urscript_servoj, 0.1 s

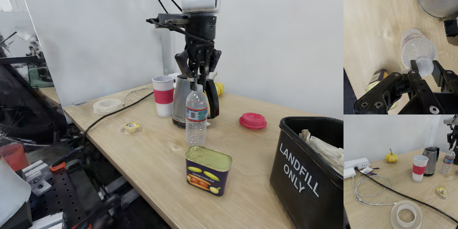R joints -11 1 -3 -134 0 135 86, 490 -118 196, 0 0 -100, 98 -19 0, 28. Camera 133 -412 336, 59 68 -45, 74 -67 -3
servoj([-0.1912, 0.0155, -0.0451, -2.3461, 0.0031, 2.3620, 1.4973])
rq_move(174)

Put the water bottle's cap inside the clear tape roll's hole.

servoj([-0.1892, -0.0128, -0.0442, -2.3433, 0.0013, 2.3306, 1.5018])
rq_move(255)
